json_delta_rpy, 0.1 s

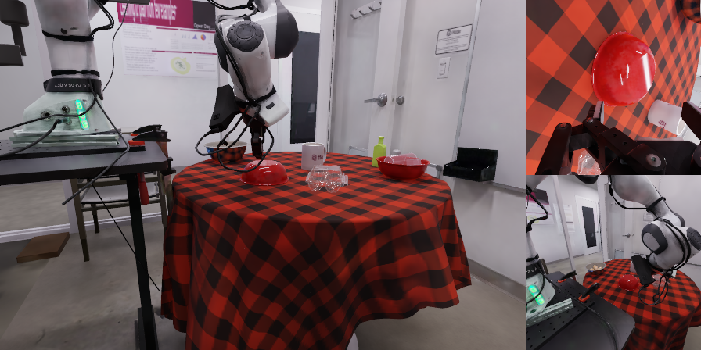R 460 -206 129, 36 61 -70, 35 61 71, 89. Camera 128 -961 248, 39 89 -24, 91 -41 0

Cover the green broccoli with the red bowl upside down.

{"arm": {"position": {"x": 0.1, "y": 0.4, "z": -0.5}}}
